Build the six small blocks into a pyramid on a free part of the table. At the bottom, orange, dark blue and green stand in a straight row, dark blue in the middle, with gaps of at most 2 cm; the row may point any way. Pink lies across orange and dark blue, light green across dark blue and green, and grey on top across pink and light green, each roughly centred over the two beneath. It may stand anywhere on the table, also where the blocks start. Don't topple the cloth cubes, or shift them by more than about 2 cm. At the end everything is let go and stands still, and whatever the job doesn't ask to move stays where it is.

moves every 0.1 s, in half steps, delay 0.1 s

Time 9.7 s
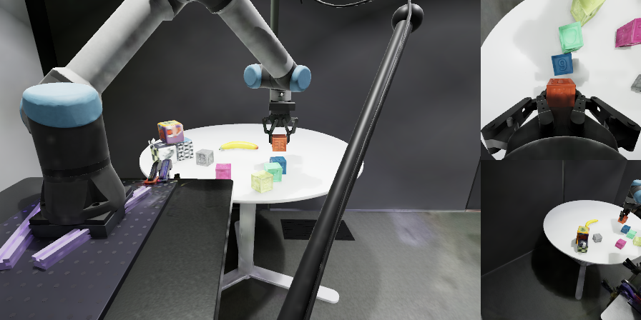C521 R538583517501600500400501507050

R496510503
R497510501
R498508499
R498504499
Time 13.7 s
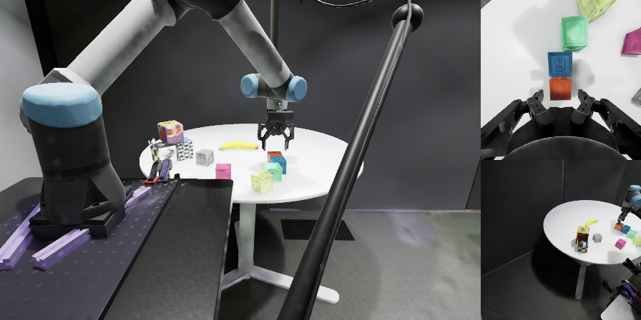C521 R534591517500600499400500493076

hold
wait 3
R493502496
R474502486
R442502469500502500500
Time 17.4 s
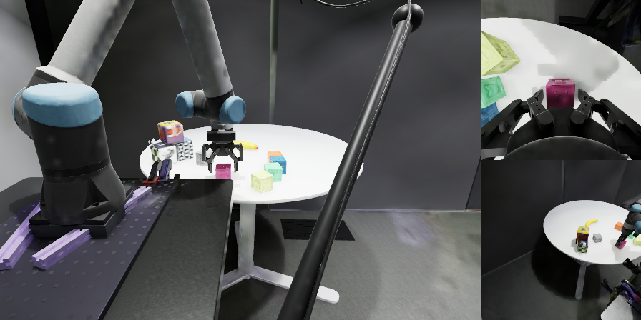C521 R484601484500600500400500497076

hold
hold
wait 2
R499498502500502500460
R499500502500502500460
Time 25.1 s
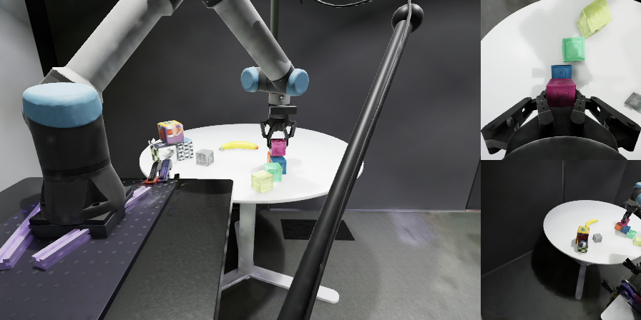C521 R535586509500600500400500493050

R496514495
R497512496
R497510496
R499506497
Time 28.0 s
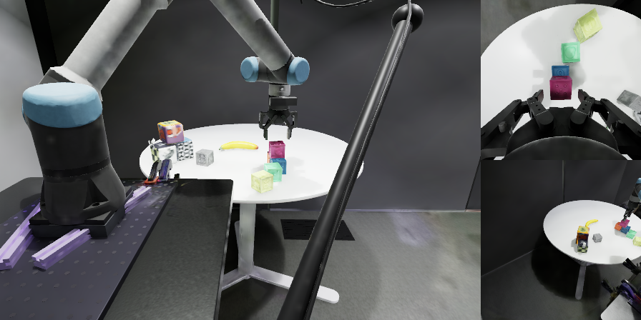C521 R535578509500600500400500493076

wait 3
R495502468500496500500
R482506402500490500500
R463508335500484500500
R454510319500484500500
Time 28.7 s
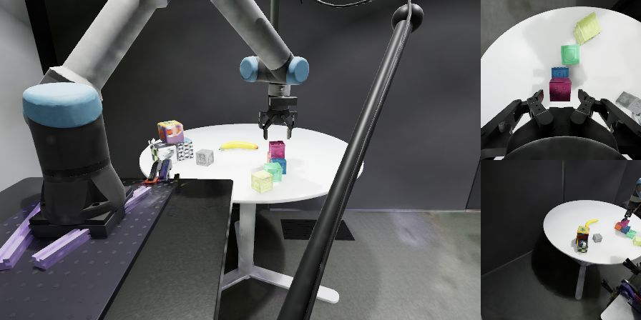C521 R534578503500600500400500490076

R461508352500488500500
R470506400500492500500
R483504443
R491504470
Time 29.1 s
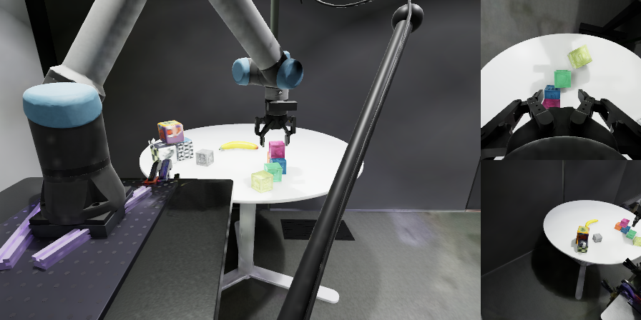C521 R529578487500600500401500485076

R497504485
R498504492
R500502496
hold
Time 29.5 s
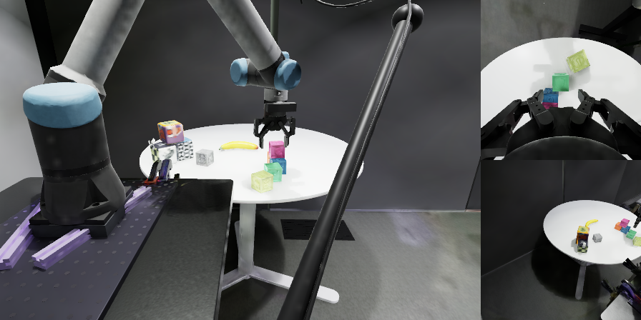C521 R528579485500600500401500485076

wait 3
R503548504
R503634504
R499678502
R498660499
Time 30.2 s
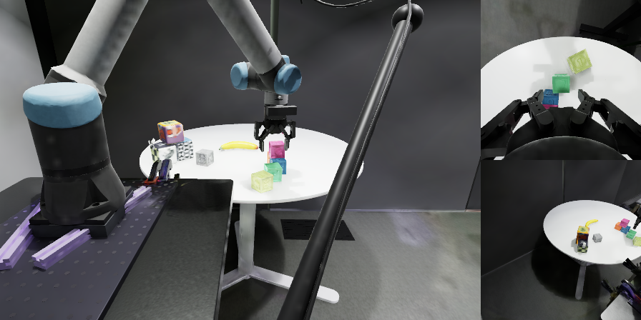C521 R529587485500600500401500485076

R495618497
R493572496
R495540497
R495522497
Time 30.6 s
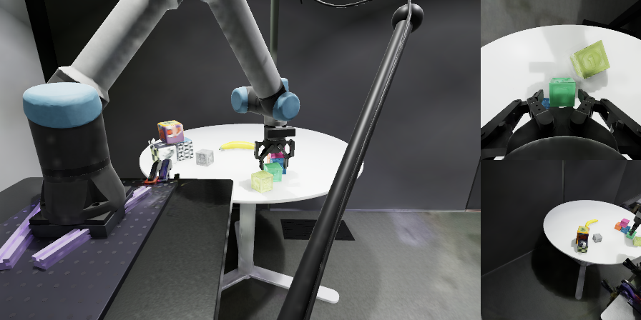C521 R529600485500600500401500485076

R496512498
R496504498
hold
R499496502
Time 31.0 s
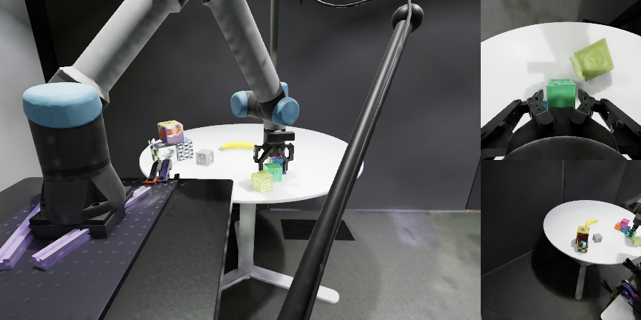C521 R529602484500600500401500485076

R499494502
R499494502
R502494501
R501494503
R502494501
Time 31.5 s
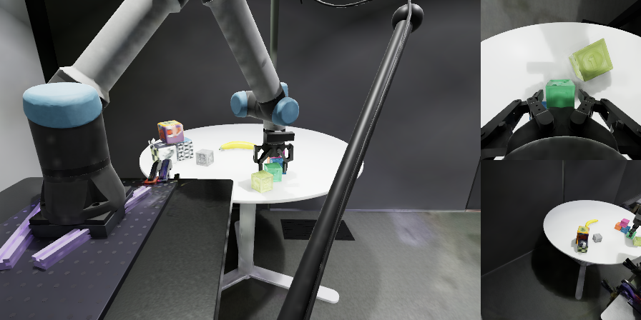C521 R528602484500600500401499485076

R504496502
R502496501
hold
hold
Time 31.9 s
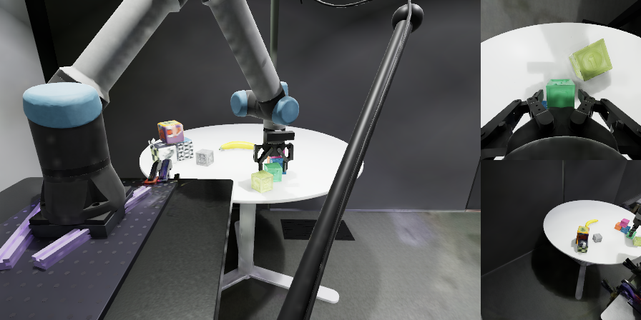C521 R529601484500600500401500485076

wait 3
R500502500500500500460
R500502500500500500460
R500502500500500500460
hold
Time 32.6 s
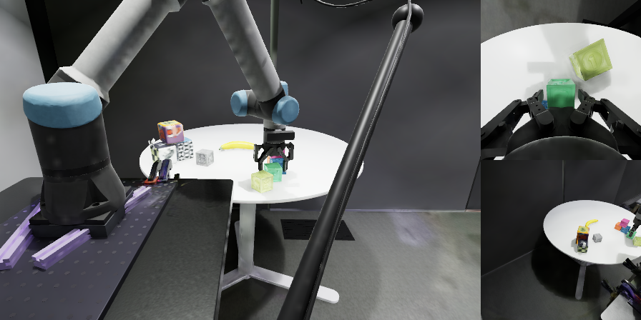C521 R529601485500600500401500485065

R500502500500500500460
R500502500500500500460
R500502500500500500460
R500502500500500500460
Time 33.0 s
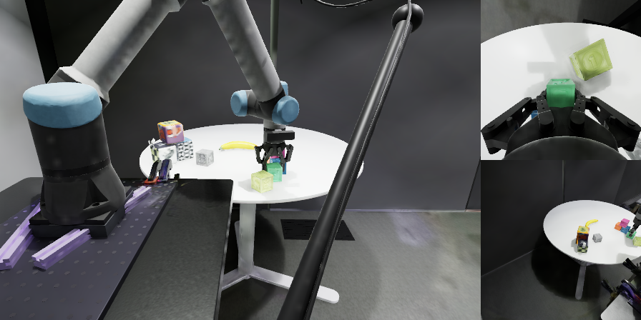C521 R529601485500600500401500485050

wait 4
R500490500
R502478501
R509472500500502500490
R517464502500504500490
R525468504500506500490
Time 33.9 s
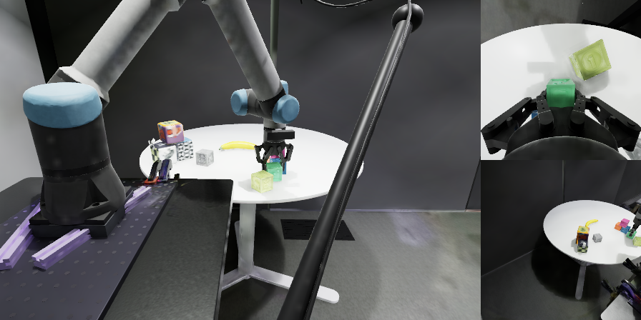C521 R529600485500600500401500485050

R529474504500508500490
R529480504500508500490
R529486504501508498490
R525492504501508498490
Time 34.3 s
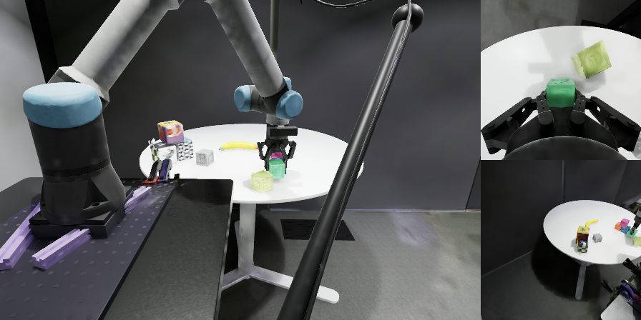C521 R532597485500600500401500488050

R523498503501506498490
R520502501
R518504500500504500490
R515504501
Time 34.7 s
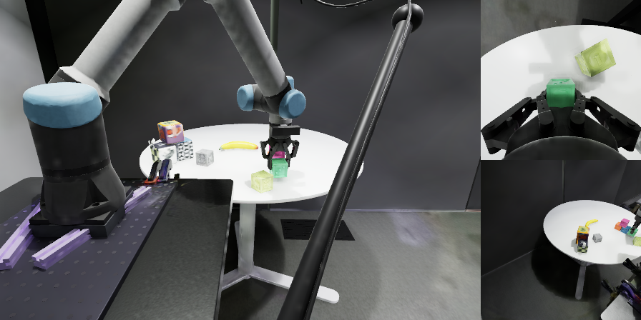C521 R534597486500600500401500490050

R513504500
R512504499500504500490
R509504500
R507506499
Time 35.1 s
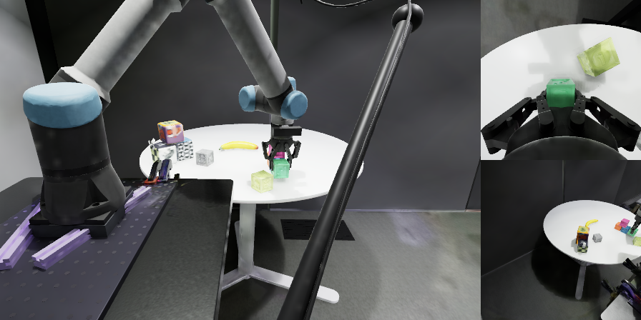C521 R535598486500600500400500491050

R505506498
R505506498
R505506498
R507506499
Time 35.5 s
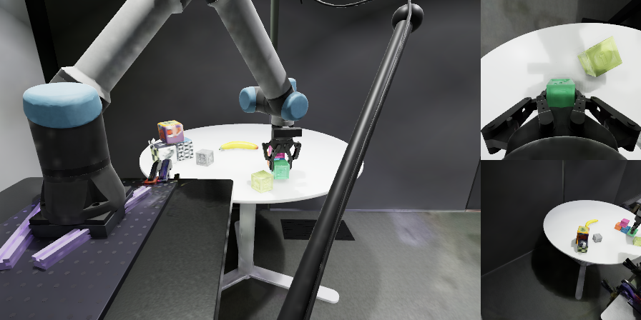C521 R535599486500600500400500491050

R506506501
R506506501
R504506500
R504506500
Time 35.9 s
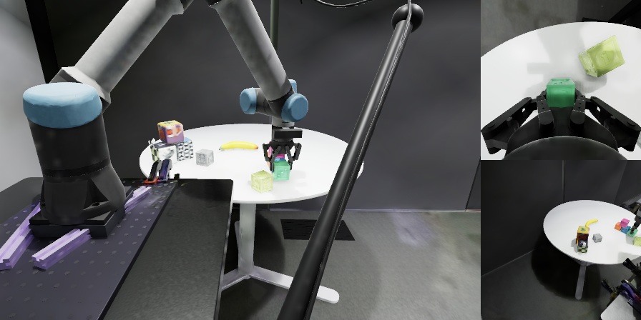C521 R536600486500600500400500491050

R504506500
R504504500
R504502500
R504500500
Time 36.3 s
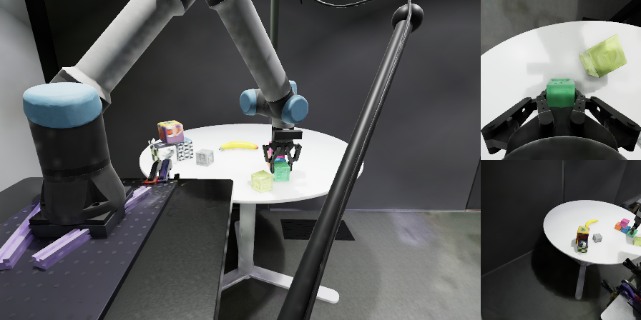C521 R536601486500600500400500491050

R504500500
R504498500
R503500499
R503500499
hold
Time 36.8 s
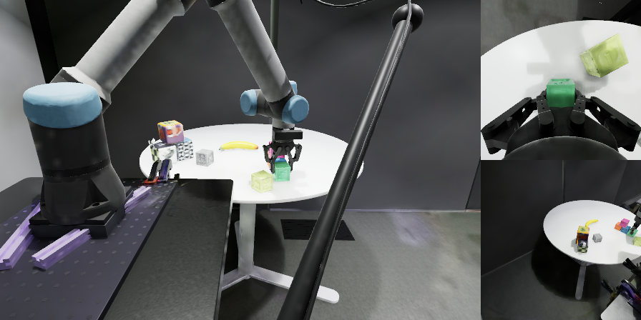C521 R536601486500600500400500492050

hold
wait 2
R500500500500502500526
R500498500500502500526
R500498500500500500526
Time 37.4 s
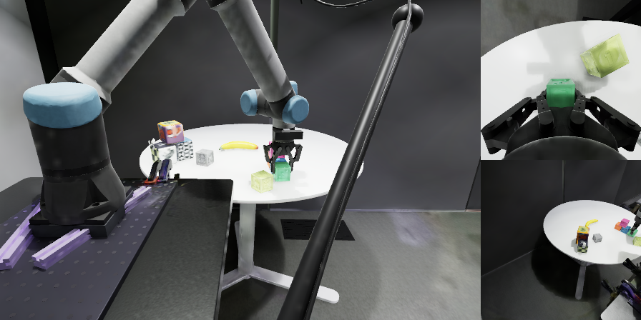C521 R537601486500600500400500492050

R500498500500500500526
R500486500500500500525
R500474500500500500511
R500462500
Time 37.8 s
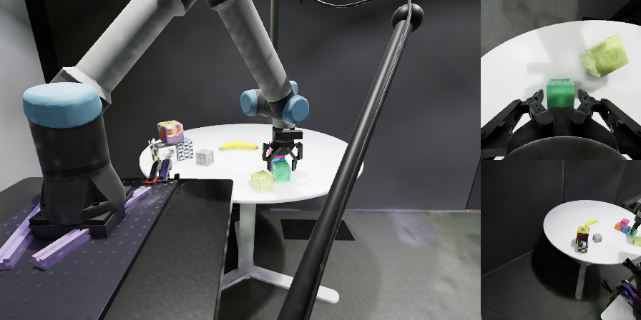C521 R536601486500600500400500492076

R500454500
R500448500
R500446500
R500454500
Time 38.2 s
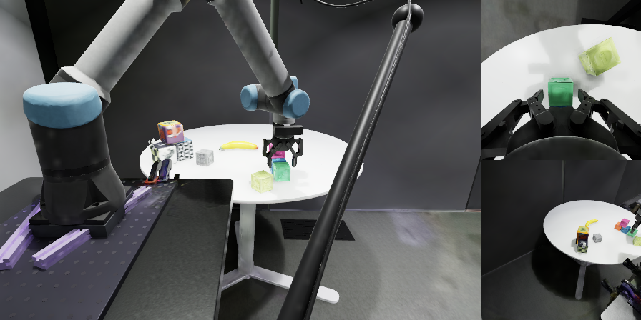C521 R536596486500600500400500492076

R500466500
R500476500
R500484500
R500490500
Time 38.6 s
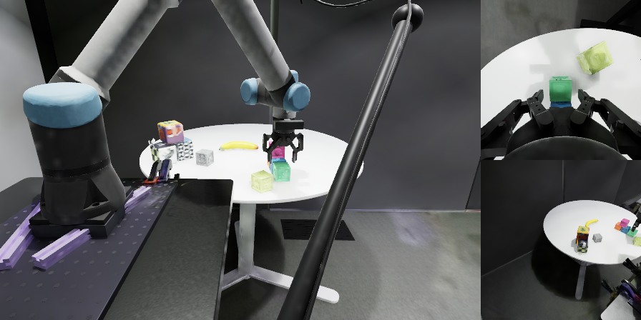C521 R536592486500600500400500492076

R500492500
hold
hold
hold
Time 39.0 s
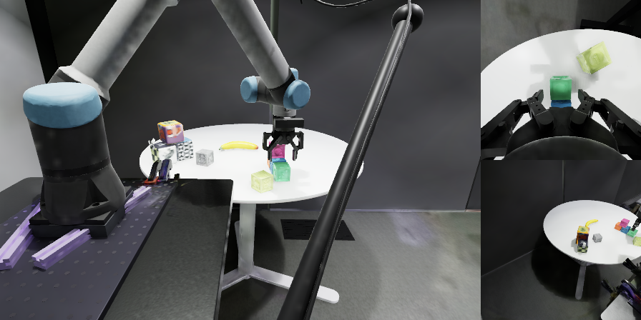C521 R537591486500600500400500492076

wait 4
R497502494500496500500
R484502478500484500500
R467500455500468500500
R449496430500452500500
R433492410500438500500
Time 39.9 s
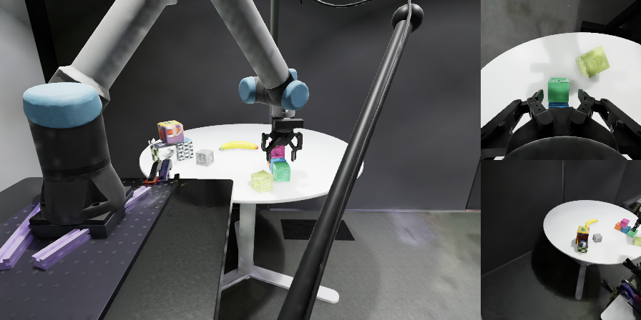C521 R534591482500600500401500485076

R419490398500430500500
R412490397500428500500
R417490406500434500500
R433492426500446500500
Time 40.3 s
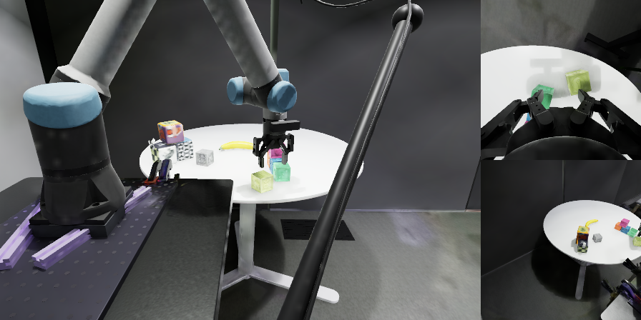C521 R524591470500600500410500457076

R456494451500464500500
R474496472500478500500
R487496486500488500500
R495498493
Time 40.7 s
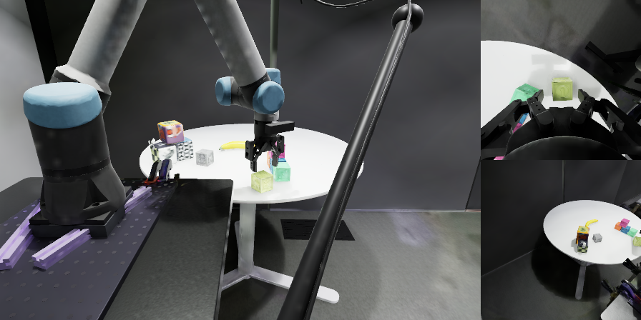C521 R519590465499600500417499445076

R499498497
hold
hold
hold
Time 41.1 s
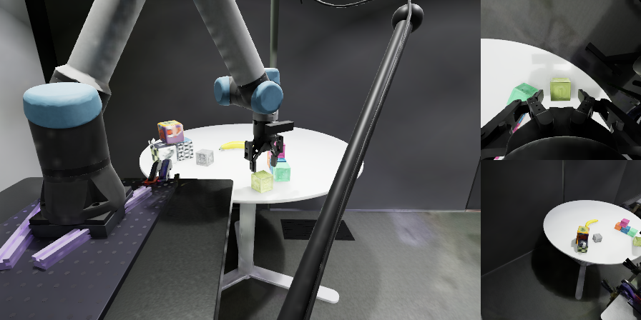C521 R519590464500600500418500443076

hold
R502524501
R502568501
R502590501
R500582500
R498562499
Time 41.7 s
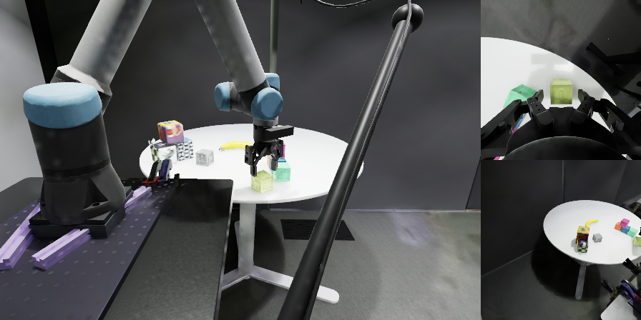C521 R519597464500600500418500443076

R498538499
R498522499
R498514499
R498508499
